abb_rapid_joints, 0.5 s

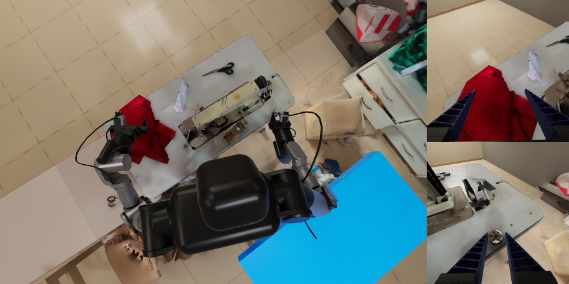R joints 21 -42 9 -101 38 15 -7, 346 -436 19, 87 -15 -47, -17 -98 0, 35. L joints -3 30 24 -126 46 75 101, 436 329 207, 78 -19 -60, -25 -97 -2, 103. Camera 145 2 1131, 10 -3 -99, -22 -98 1
T_ROB_R: MoveAbsJ [20.9,-41.9,9.3,-100.5,38.4,14.7,-6.6], vmax, fine, tool0;
T_ROB_R: g_MoveTo 35.1;
T_ROB_L: MoveAbsJ [-2.9,29.7,23.7,-126.2,46.1,74.8,100.8], vmax, fine, tool0;
T_ROB_L: g_MoveTo 103.4;

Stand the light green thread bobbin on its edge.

T_ROB_R: MoveAbsJ [20.7,-41.1,9.2,-99.6,39.0,13.9,-6.7], vmax, fine, tool0;
T_ROB_R: g_MoveTo 35.3;
